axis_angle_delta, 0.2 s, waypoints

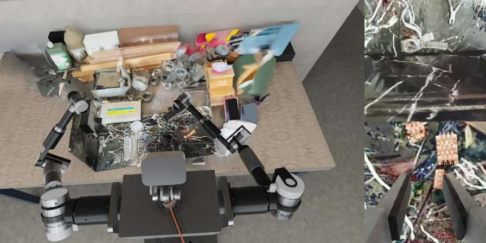R 604 -4 46, 29 12 -95, 55 -83 7, 23. L 475 425 199, -2 1 -100, -100 -4 2, 82. Camera -119 -48 1272, 49 -1 -87, -6 -100 -2

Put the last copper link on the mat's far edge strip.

right position: -2.1 2.5 1.1; rotation: 0.04 0.03 1.00 13.5; gripper: 2.4
left position: 0.0 0.0 0.0
